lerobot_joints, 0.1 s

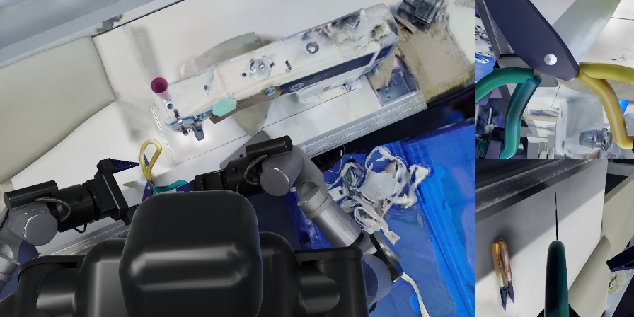R joints -6 -29 30 -120 -70 68 110, 188 59 141, -14 83 -55, -20 52 83, 9. L joints 27 58 -5 -135 84 45 -38, 208 146 149, 27 -67 -69, 90 44 -8, 97. Camera 120 -81 1226, 12 0 -99, -6 -100 0
{"right_j1.pos": -5.7, "right_j2.pos": -28.6, "right_j3.pos": 30.1, "right_j4.pos": -120.1, "right_j5.pos": -70.5, "right_j6.pos": 67.9, "right_j7.pos": 110.4, "right_grip.pos": 9, "left_j1.pos": 27.3, "left_j2.pos": 58.1, "left_j3.pos": -5.0, "left_j4.pos": -134.7, "left_j5.pos": 84.1, "left_j6.pos": 44.9, "left_j7.pos": -38.1, "left_grip.pos": 94}

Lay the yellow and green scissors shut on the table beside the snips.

{"right_j1.pos": -5.7, "right_j2.pos": -28.6, "right_j3.pos": 30.1, "right_j4.pos": -120.1, "right_j5.pos": -70.5, "right_j6.pos": 67.9, "right_j7.pos": 110.4, "right_grip.pos": 0, "left_j1.pos": 26.4, "left_j2.pos": 55.4, "left_j3.pos": -7.6, "left_j4.pos": -133.9, "left_j5.pos": 79.5, "left_j6.pos": 44.1, "left_j7.pos": -44.1, "left_grip.pos": 94}
